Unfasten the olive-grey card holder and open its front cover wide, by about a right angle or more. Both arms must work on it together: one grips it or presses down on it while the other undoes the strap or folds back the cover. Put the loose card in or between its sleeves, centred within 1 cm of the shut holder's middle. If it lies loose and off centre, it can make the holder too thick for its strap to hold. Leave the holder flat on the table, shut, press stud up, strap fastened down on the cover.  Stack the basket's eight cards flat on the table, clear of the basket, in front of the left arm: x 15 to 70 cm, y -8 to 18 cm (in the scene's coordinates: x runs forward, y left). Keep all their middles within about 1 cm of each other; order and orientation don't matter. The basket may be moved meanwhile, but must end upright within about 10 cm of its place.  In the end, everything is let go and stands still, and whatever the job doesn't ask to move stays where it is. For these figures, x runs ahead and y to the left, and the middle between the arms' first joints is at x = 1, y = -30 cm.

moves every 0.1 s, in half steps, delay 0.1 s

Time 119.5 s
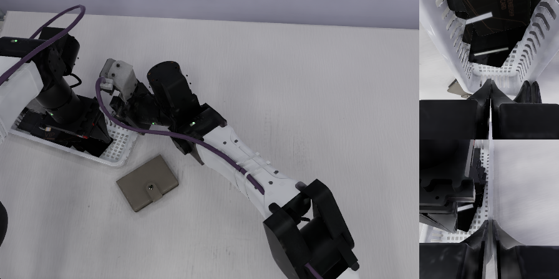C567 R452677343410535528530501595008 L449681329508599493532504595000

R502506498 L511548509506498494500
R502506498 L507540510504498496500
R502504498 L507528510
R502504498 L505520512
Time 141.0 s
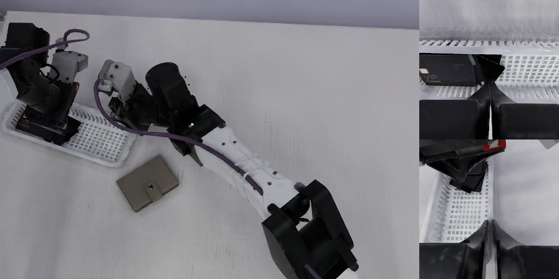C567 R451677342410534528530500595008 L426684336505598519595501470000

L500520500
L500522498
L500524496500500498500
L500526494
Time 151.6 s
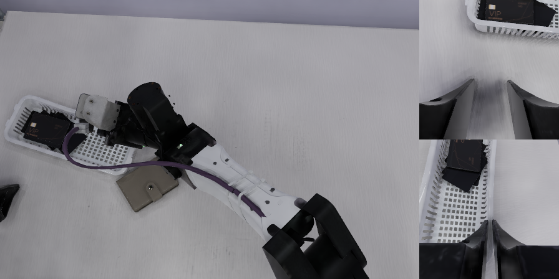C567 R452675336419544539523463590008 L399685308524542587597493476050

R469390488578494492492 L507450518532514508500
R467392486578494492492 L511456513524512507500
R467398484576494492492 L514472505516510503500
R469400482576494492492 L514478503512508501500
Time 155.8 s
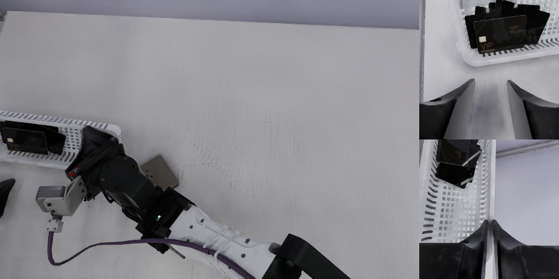C567 R444660324421519559501405533009 L399679310529528592595499470050

R497500478526500497492 L528492499502486500500
R496510470532500492492 L532494496502482500500
R498528462533500488492 L524494497502478500500
R498534460533500486492 L522494497502476502500
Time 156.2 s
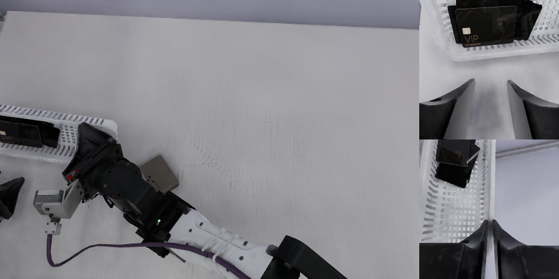C567 R444655323421510560504402522009 L405678311526528592596499473050

R498540462533500486492 L516494499502474502500
R500546466533502484492 L514492503502474502500
R503556474523502485492 L505494512502478502500
R503568482513502483492 L499498520502482502500
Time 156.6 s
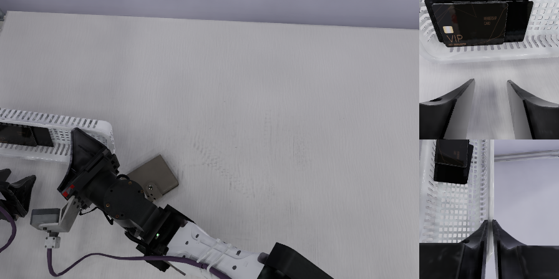C567 R443650319421499561505400505009 L410677311519528594598499480050

R503582488503502482492 L493502526502486502500
R503590490499502480492 L492502534502490502500
R501596490497502480492 L489502529502492502500
R501598484499502480492 L488500531504494502500
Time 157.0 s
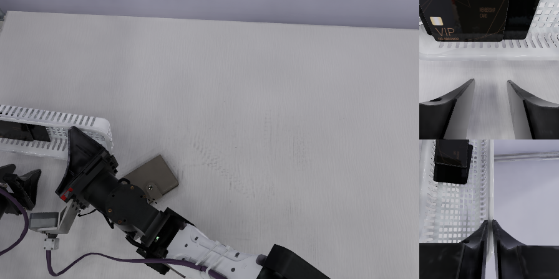C567 R443648318421495561506400499009 L412678314515529595599499484050

R499594482501500480492 L491500526504494502500
R497568480505500484492 L493502528
R497528486508500492492 L495500522
R497506486514500497492 L493500514
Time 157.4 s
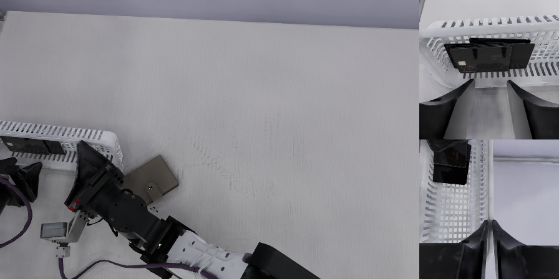C567 R443659316421501562497400499009 L411678318514529595599499486050

R499504484516500497492 L491500511
R499512480518500495492 L492500508
R497520478520500493492 L492502506
R497522482514500493492 L494502506
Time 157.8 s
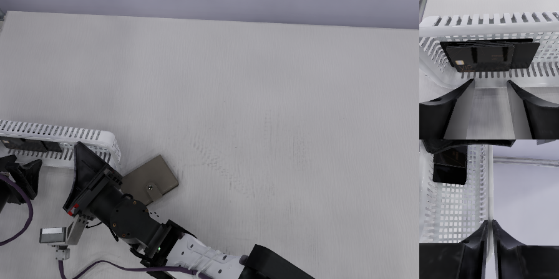C567 R443657315421496562498400491009 L411677319513528595599500486050

R499522488510500495492 L494502506
R500518492 L496498504
R502516496 L498494504
R500518496
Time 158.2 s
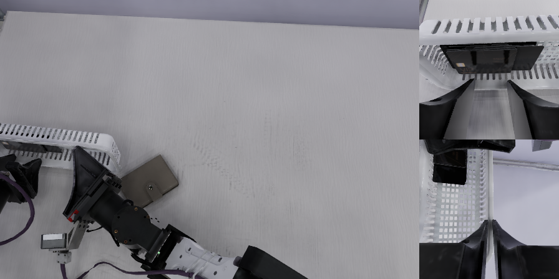C567 R443657313421493561497401486009 L410678319512527595599500487050

R500520496
R500522496
R500520496
R500512496
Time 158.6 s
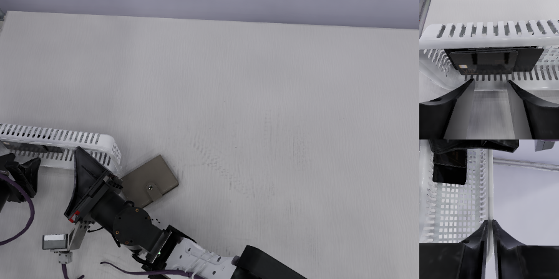C567 R443659313421494561497401485009 L410677320512527596599501487050

R498504498
hold
R500496502
R500496502
R500496502
hold
R500496502
R500496502
R500496502
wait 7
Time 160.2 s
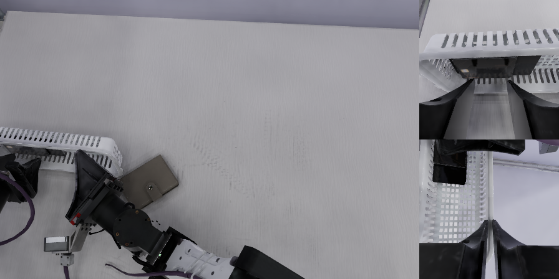C567 R443660313421495561495401486009 L410678319512528595599500487050

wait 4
R501496510490502501492 L497496490
R503496518482504503492 L497494480
R503496528474506503492 L496492468
R504486532468506508492 L498494460
R506484536464506508492 L497504452
R510484538462508508492 L497510452494502498500
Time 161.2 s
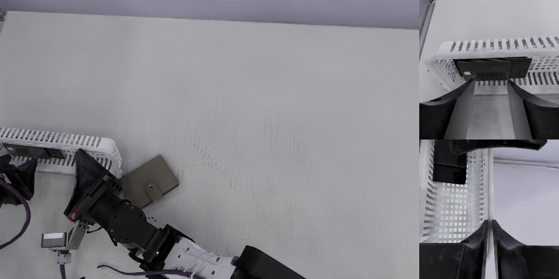C567 R442662314422500562496400495009 L410674317512525596599501488050

R512484545456510508492 L502510456494502498500
R515486549450512511492 L502508462494504498500
R519488553447514513492 L506506470484506501495
R521492555443516513492 L507508476474508503495
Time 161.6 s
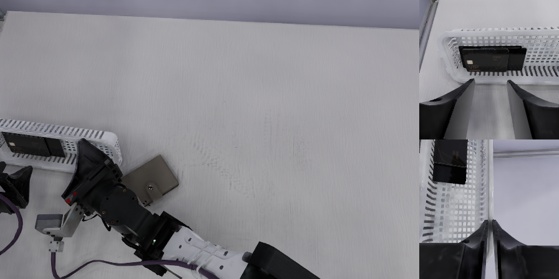C567 R443662320424509564499401513009 L409672313511525596599500488049

R523494553441516513492 L507506482466508506490
R523496551439514513492 L506504492462508508493
R522500545439514513492 L507516490456508508490
R522504539437512515492 L509526487452508506494
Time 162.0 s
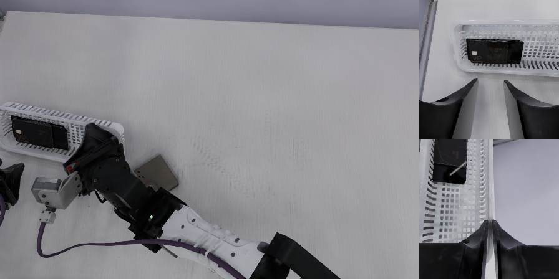C567 R445663328429521567506407536009 L409667314513533593599502485039

R520508531437510515492 L507526484452506508490
R515516525437508517492 L503522484452504508493
R513526521435508517492 L505518486454506510490
R511540519435508515492 L503518486454506510494
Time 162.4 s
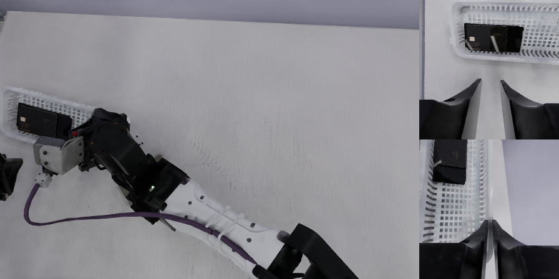C567 R448660335431532565517419557009 L411665315515549586598503481028

R511564515433506514492 L503524486452506510490
R513586509429504512492 L503528484450506509493
R516598501427504512492 L503526484450506509490
R514596497427504514492 L501524484452506508494
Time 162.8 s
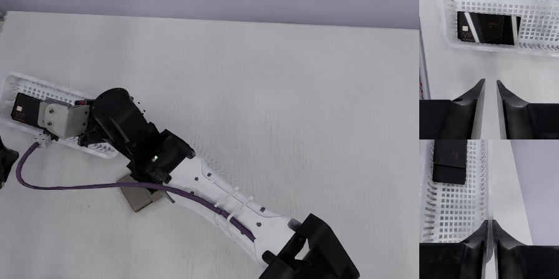C567 R449661341430540560527437573009 L412662317515563577597504478017

R512586495429504516492 L503524484452506510492
R510576495431504518492 L503526484452506510495
R505564488445502515492 L505526484452506510490
R505558482456500508492 L503526484452506510494
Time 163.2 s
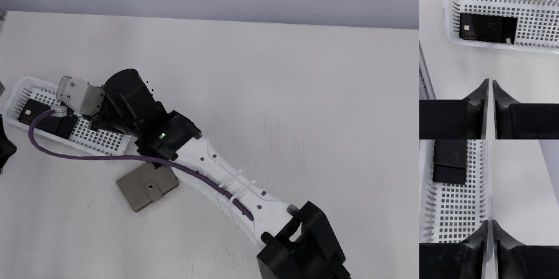C567 R451670344429549550534461586009 L413660319514575565597504474004

R503554476466496504492 L510526491456506510500
R497546478474496503492 L514524501458506510500
R495536482480496505514 L521530511460506508500
R497528484484496503507 L523536517460506508500
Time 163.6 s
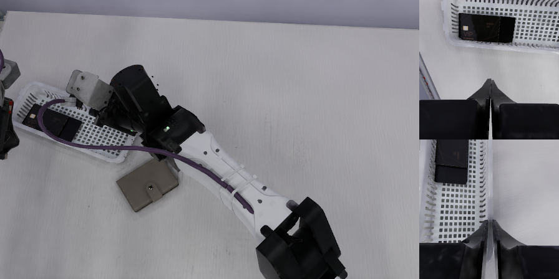C567 R452674343428553545535472589009 L415660323513584552596503471000

R497526486486496503521 L523542517460504508500
R499526488488496501512 L525544517460502508500
R501528488483496511510 L525542517460502508500
R503526490479494521500 L525540519460502508500
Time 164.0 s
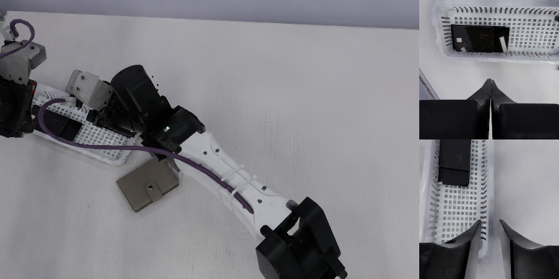C567 R451674343427552544535474590029 L420662330512591540594503466000

R506528494476494531500 L525544513460500508500
R512520493474494535500 L526546503460500508500
R506490498478494541500 L523548487466498506500
R502472496480494545500 L519546477472498505500
